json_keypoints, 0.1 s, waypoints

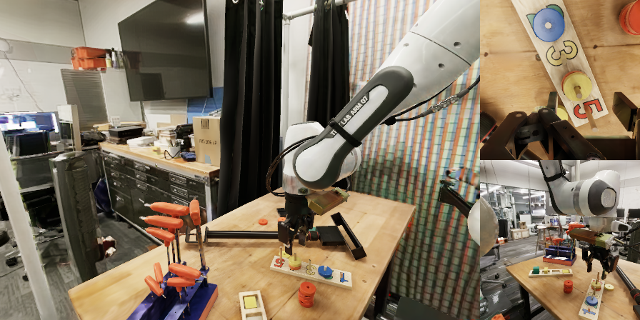R 438 -55 77, -1 3 -100, 4 100 3, 56. Camera 135 456 475, 69 -68 -24, -71 -70 -3
{"arm": {"points": [439.2, -59.5, 196.8, 436.1, -93.1, 75.6, 439.3, -17.6, 78.2]}}

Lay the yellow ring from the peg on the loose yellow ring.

{"arm": {"points": [438.1, -56.7, 163.4, 434.3, -93.4, 43.2, 442.4, -18.6, 43.6]}}
